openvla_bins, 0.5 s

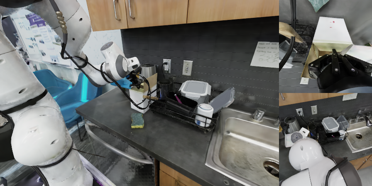R -6 -39 830, 41 51 75, -80 -20 57, 0. Camera 504, -7 -89 -45

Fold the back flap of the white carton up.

142 125 142 130 129 129 0
